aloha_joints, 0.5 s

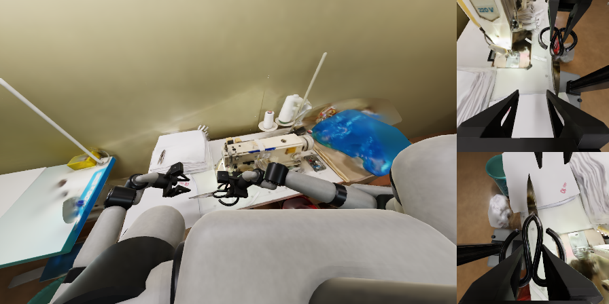R joints -15 43 -61 -133 -7 47 -41, 310 78 138, -6 63 -78, 100 7 -2, 33. L joints 47 48 47 -138 13 11 -84, 337 252 159, 19 -71 -68, -97 -26 -1, 49. Torso joints 693. Base. Camera 63 61 669, 68 2 -74, 0 -100 -2
[0.819, 0.832, 0.816, -2.407, 0.231, 0.189, -1.473, 0.55, -0.269, 0.746, -1.071, -2.330, -0.118, 0.826, -0.722, 0.37, 0.693, 0.000, 0.000, 0.000]

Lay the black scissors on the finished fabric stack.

[0.870, 0.907, 0.842, -2.443, 0.282, 0.140, -1.488, 0.56, -0.313, 0.699, -1.116, -2.288, -0.090, 0.845, -0.675, 0.00, 0.693, 0.000, 0.000, 0.000]
